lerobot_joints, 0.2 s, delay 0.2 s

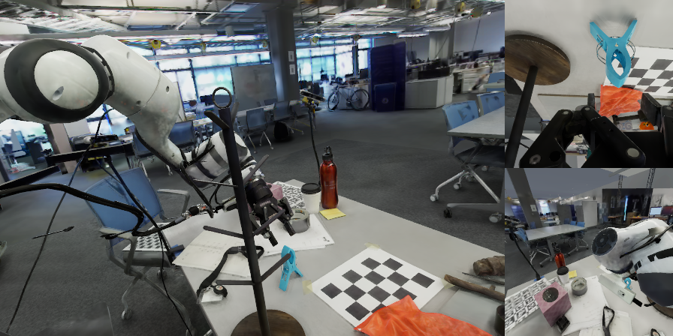R joints 15 38 4 -95 -46 110 132, 638 56 147, 1 -66 -75, 100 4 -2, 59. Camera 275 -431 544, 50 81 -30, 82 -56 -14
{"j1.pos": 15.0, "j2.pos": 37.7, "j3.pos": 4.1, "j4.pos": -94.6, "j5.pos": -45.7, "j6.pos": 109.7, "j7.pos": 131.9, "grip.pos": 68}

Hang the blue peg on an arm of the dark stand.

{"j1.pos": 15.0, "j2.pos": 39.9, "j3.pos": 3.3, "j4.pos": -96.0, "j5.pos": -48.9, "j6.pos": 114.7, "j7.pos": 132.7, "grip.pos": 67}
